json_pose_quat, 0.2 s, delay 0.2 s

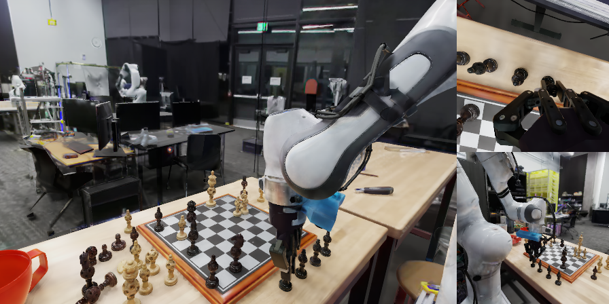R 284 61 42, -13 -3 -99, -25 97 0, 20. Camera 50 477 420, 70 -67 -25, -68 -73 4
{"arm": {"position": [0.284, 0.061, 0.042], "rotation": [0.067, 0.128, -0.990, 0.008], "gripper": 0.020}}

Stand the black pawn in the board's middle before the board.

{"arm": {"position": [0.284, 0.062, 0.043], "rotation": [0.071, 0.128, -0.989, 0.008], "gripper": 0.042}}
